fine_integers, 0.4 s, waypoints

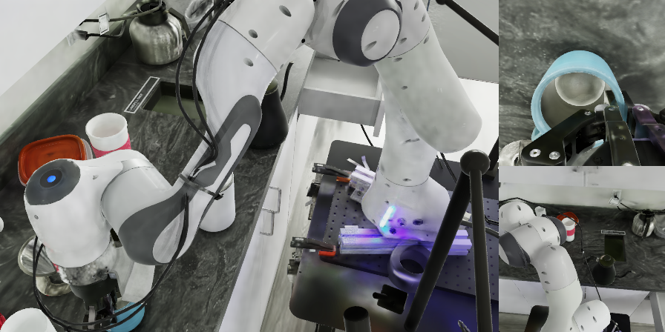R 464 502 70, 0 -1 -100, -26 97 -1, 9. Camera 121 816 830, 20 -68 -70, -96 -28 0
46417,50198,7027,4143,-31128,119,945

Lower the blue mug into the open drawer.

43265,40664,19157,-622,-31359,52,0
